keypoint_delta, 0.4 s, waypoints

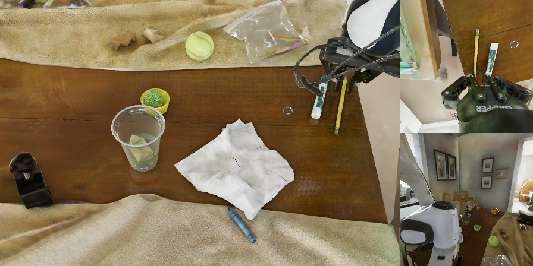R 306 757 742, 0 100 2, -96 0 27, 22. Camera 785, 0 78 63, 100 0 0

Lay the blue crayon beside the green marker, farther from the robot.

R457443430505500502493501490
